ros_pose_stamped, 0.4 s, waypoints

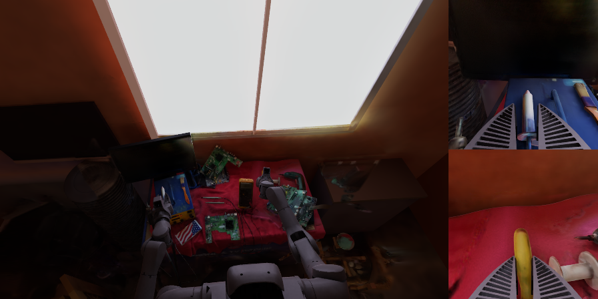R 714 -210 39, 65 -15 -74, -22 -97 0, 21. L 553 407 181, 84 22 -49, 25 -97 0, 31. Camera -58 60 1324, 63 -1 -78, -6 -100 -3
right_pose: {position: {x: 0.7142, y: -0.2101, z: 0.0393}, orientation: {x: 0.927, y: -0.105, z: 0.357, w: 0.042}}
right_gripper: {position: 0.0214}
left_pose: {position: {x: 0.5528, y: 0.4071, z: 0.1810}, orientation: {x: -0.857, y: -0.109, z: -0.499, w: 0.063}}
left_gripper: {position: 0.0308}

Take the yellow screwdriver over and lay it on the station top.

right_pose: {position: {x: 0.6497, y: -0.2252, z: 0.1288}, orientation: {x: 0.933, y: 0.009, z: 0.361, w: -0.004}}
right_gripper: {position: 0.0000}
left_pose: {position: {x: 0.5078, y: 0.3330, z: 0.2138}, orientation: {x: -0.864, y: 0.060, z: -0.499, w: -0.035}}
left_gripper: {position: 0.0480}
